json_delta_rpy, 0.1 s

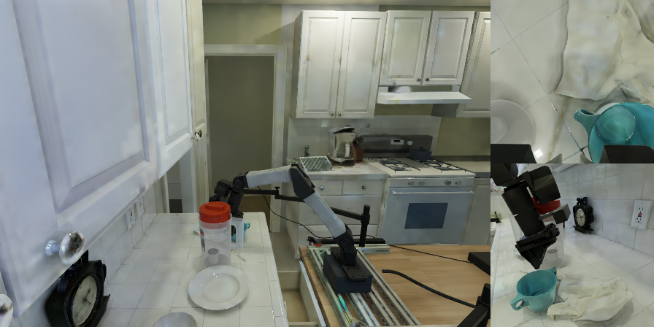R 458 -148 284, 28 -14 -95, -56 -83 -5, 21. Camera 464 861 871, -6 -96 -26, -100 6 0

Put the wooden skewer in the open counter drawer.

{"arm": {"position": {"x": 1.4, "y": 1.0, "z": -3.2}, "rotation": {"roll": 0.2, "pitch": 0.2, "yaw": -0.3}}}
